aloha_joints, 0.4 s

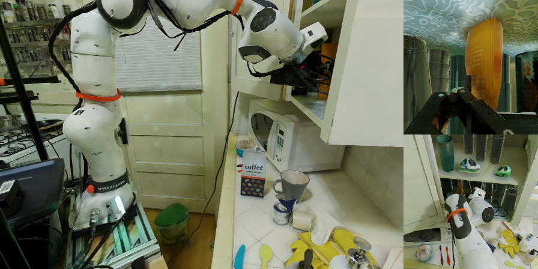R joints -24 8 6 -106 70 165 -78, 728 -255 442, 87 -4 -49, 4 100 0, 66. Camera 6 -685 529, 44 82 -37, 88 -48 -4
[-0.421, 0.143, 0.106, -1.853, 1.226, 2.885, -1.366, 0.75]

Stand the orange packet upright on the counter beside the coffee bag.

[-0.420, 0.185, 0.105, -1.806, 1.191, 2.895, -1.329, 0.06]
